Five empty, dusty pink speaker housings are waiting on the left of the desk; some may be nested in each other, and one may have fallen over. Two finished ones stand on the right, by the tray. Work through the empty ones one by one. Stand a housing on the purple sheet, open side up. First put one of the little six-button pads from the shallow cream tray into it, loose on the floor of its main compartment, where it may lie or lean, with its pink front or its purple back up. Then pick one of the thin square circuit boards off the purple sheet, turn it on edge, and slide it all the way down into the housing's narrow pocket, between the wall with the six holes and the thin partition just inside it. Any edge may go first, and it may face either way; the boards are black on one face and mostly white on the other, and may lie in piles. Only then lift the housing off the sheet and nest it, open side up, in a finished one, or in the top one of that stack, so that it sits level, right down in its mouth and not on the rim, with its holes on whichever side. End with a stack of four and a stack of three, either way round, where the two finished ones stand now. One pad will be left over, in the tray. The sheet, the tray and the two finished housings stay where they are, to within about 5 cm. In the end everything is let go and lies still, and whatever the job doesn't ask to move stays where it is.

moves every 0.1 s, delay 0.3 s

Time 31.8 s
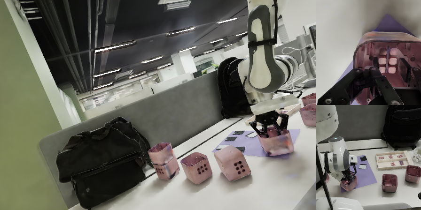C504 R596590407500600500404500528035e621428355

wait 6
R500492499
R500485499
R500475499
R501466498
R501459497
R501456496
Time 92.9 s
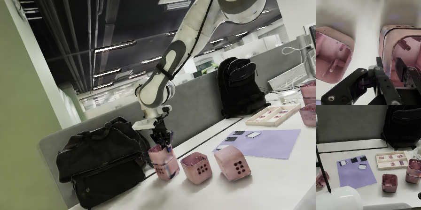C504 R487568429497600503427496568022e582461365

R500499500500500500478
R500499500500500500479
R500499500500500500493
hold
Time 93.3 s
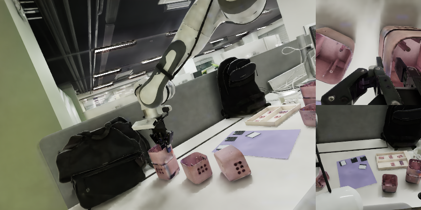C504 R487568429497600503427496568014e582461365

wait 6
R501494500
R501488500
R501481500
R501474499
R502466499
R502461499
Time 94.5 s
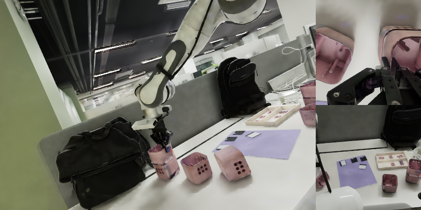C504 R486568429497600503427496568004e582460365

R517465500
R531471500500498500496
R542478498
R552487495499497500496
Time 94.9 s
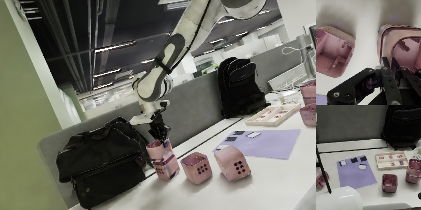C504 R487561429497600503427496568004e584457364

R554493493
R556497491499497501496
R545497490
R544497490
